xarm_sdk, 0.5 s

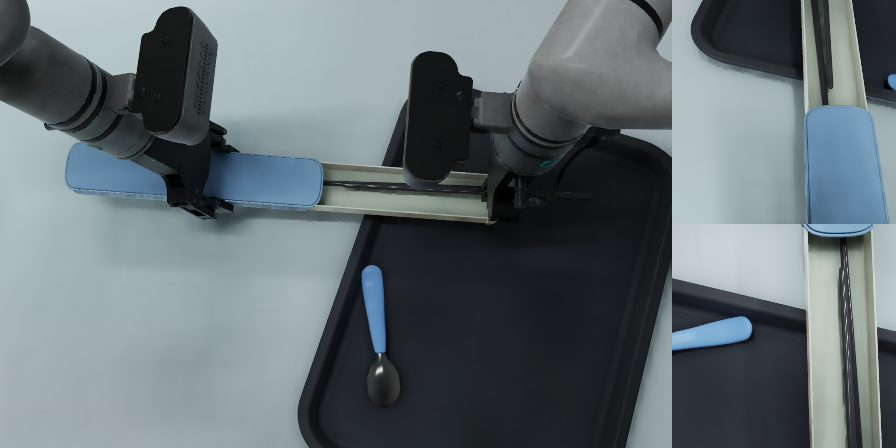R 365 -143 77, 1 2 -100, 98 -18 0, 5. L 409 115 65, -7 -42 -91, -98 17 0, 50. Camera 155 27 826, 25 -3 -97, -10 -99 0
right.set_servo_cartesian([364.9, -143.3, 76.8, 179.8, -1.1, 79.9])
right.set_gripper_position(65)
left.set_servo_cartesian([408.5, 114.5, 64.6, -179.9, -24.9, -100.0])
left.set_gripper_position(665)

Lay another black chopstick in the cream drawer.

right.set_servo_cartesian([376.1, -78.0, 74.4, 179.6, -1.4, 80.2])
right.set_gripper_position(0)
left.set_servo_cartesian([408.5, 114.5, 64.6, -179.9, -25.0, -100.0])
left.set_gripper_position(103)
